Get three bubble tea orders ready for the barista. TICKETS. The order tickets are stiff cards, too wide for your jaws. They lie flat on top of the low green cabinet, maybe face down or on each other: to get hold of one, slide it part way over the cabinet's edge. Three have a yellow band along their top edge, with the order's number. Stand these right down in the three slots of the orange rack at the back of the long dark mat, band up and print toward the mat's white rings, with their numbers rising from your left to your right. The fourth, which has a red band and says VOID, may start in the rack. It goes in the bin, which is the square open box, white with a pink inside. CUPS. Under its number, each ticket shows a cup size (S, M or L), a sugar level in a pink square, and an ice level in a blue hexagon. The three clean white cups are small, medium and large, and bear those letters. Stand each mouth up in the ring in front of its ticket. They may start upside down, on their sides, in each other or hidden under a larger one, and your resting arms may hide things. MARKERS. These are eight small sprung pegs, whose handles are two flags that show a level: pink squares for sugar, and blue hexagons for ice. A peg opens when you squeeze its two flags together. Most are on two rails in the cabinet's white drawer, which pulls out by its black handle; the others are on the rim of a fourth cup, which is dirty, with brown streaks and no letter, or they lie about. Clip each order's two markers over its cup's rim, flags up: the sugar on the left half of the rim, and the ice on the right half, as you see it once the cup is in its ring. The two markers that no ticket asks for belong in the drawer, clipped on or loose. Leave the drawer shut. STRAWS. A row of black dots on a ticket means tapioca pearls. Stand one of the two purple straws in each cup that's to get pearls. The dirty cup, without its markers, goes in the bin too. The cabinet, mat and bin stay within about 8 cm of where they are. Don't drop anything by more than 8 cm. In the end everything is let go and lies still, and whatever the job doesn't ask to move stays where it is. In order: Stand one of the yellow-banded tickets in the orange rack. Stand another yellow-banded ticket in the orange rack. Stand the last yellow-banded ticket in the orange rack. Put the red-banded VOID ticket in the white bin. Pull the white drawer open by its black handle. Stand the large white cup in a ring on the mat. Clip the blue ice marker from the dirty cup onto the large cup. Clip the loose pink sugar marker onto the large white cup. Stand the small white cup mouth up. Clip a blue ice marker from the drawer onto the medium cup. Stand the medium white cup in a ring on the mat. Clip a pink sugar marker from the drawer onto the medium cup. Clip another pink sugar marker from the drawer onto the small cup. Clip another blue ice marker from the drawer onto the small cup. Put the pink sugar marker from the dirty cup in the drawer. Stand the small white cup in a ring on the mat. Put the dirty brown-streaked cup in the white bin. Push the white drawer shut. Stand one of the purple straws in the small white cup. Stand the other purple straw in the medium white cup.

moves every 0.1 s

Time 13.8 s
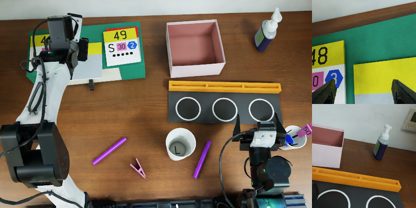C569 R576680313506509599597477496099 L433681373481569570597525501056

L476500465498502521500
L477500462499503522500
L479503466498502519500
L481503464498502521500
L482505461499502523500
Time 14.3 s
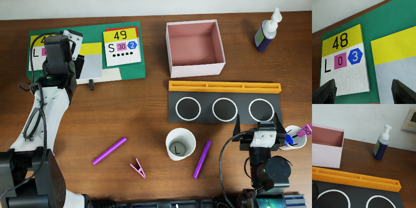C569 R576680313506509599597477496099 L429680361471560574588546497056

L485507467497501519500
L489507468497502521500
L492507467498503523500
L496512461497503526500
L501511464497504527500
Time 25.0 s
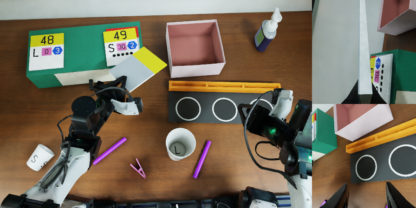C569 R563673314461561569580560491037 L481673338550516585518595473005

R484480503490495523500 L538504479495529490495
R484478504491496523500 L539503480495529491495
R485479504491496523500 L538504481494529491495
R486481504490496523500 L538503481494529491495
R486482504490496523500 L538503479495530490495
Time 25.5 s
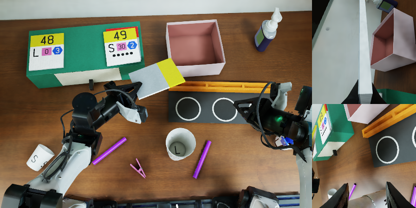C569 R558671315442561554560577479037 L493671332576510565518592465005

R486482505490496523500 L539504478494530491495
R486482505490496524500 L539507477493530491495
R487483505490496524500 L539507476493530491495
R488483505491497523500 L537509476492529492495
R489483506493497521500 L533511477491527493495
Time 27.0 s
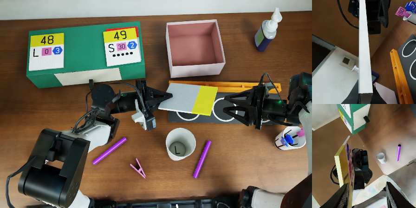C569 R548669315411535528514582444037 L514669320599493511511587451005

R497488507502499509500 L505512496495503501495
R499486506506499505500 L505512497496503501495
R499487505506499503500 L505512497496503501495
R499489505506500502500 L504510497497503501495
R500491505505500502500 L502506498
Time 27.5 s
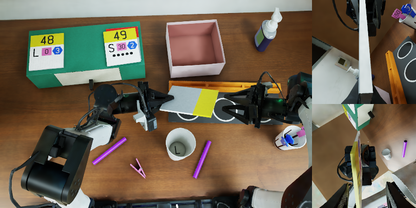C569 R548667316409530528511583445037 L515671320599494509509585448005

R500492503503500502500 L501502499
R500494502
R500498501
hold
hold
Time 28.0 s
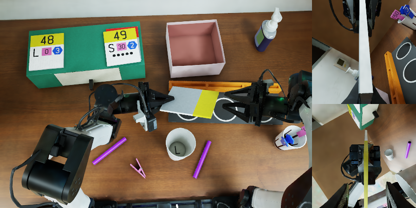C569 R548665317408528529510585448037 L515672319600494508509585448005

hold
R494503503
R489504505498500500500
R484506503494500501500
R482507497490501502500
R483507494490501502500
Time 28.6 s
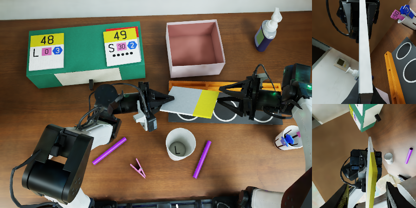C569 R544666321408528529511587452037 L515672319600494508509585448005

R488506492490502502500
R491507493491502502500
R491507494492502501500
R490507494493501500500
R490507493493501500500
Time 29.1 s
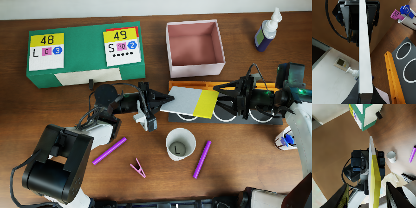C569 R540666322408527528509585449037 L515672319600494508509585448005

R490509494494502499500
R493509493494502499500
R496508492494502499500
R498507493495502499500
R499507494496502498500
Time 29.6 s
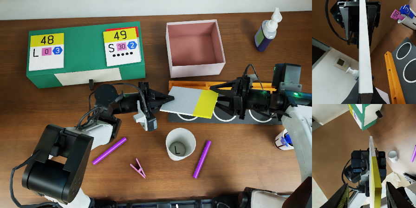C569 R538667322408527528508584447037 L515672319600494508509585448005

R499507493497501498500
R499507493497501498500
R499505495
R499504497
R500502498
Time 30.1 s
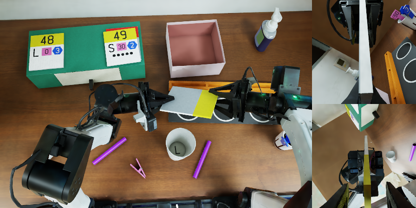C569 R538668321408529528509583445037 L515672319600494508509585448005

hold
hold
R500500500500500500491
R500500500500500500491
R500500500500500500482
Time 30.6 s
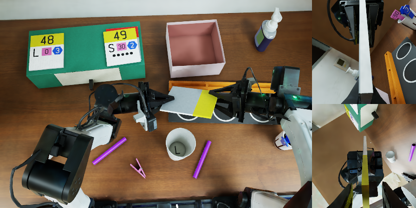C569 R538669321409529528509583445025 L515672319600494508509585448005

R500500500500500500482
R500500500500500500485
R500500500500500500489
R500500500500500500493
R500500500500500501495
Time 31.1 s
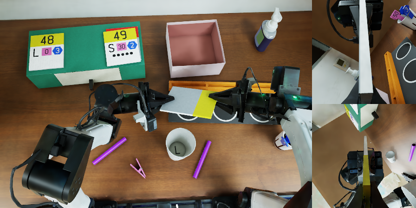C569 R538669321409529528509583445005 L515672319600494508509585448005

R500500500500500501495
R500500500500500501495
hold
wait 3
L500500500500500500531
L500499500500500500531
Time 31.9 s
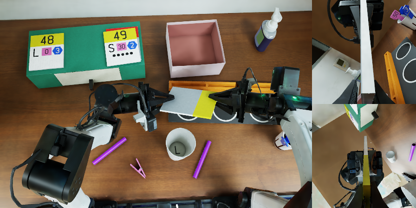C569 R538669320408529528509583444005 L515672319600494508509585448024

L500500500500500500520
R500498501
R500498501
hold
L493500499
L487500498
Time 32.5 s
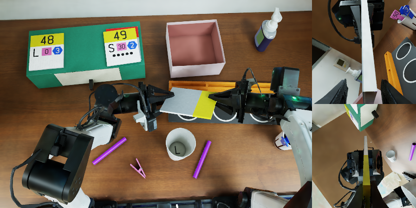C569 R538669320408528528509583444005 L515672319600494507509585448034

L482501497
L477503496
L478504494
L484504493496501501500
L486503492497501500500
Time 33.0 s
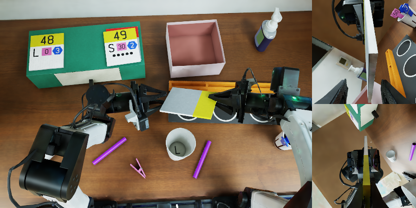C569 R538669320408528528509583444005 L510672320600494508509586450034

L486502493
L485503493497500500500
L486504494496500501500
L486504493496500501500
L486503493497500501500
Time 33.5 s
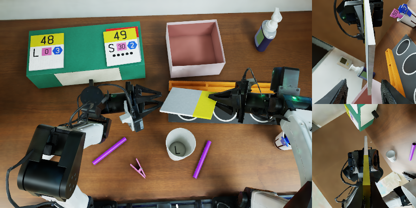C569 R538669320408528528509583444005 L506672320599494508509586450034

L489502493497500500500
L492501494
L494502494497500500500
L494503495496500501500
L494503496497500501500
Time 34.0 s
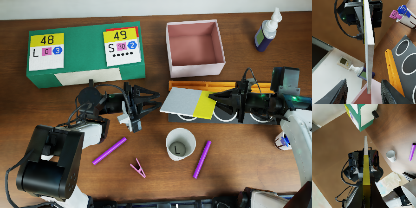C569 R538669320408528528509583444005 L505672319600494507509586449034

L494503496
L496501496
L498501497
L499500498
hold
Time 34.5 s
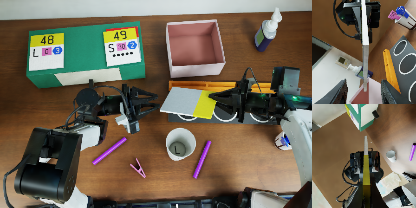C569 R538668320408528528509583445005 L504672318600494507509585448034

hold
hold
hold
R505501502497503496495
R511502503494506492495
R517505508490510487495
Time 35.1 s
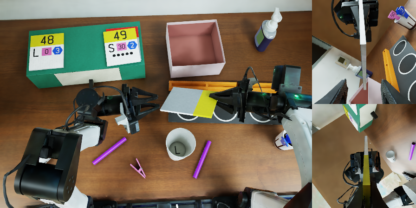C569 R539668321410532528510581442005 L504672318600494507509585448034

R523509512488513483495
R526512517486515481495
R526516520484517480495
R525519523483518480495
R523520523482518479495
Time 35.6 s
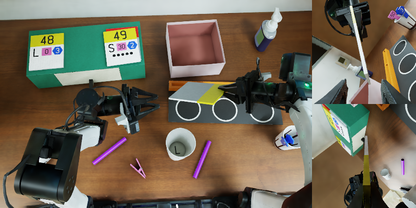C569 R546669328424555536516569429005 L504672318600494507509585448034

R519520524481518479495
R516520524482518479495
R513521525482519479495
R512521525482520479495
R509520524482521479495
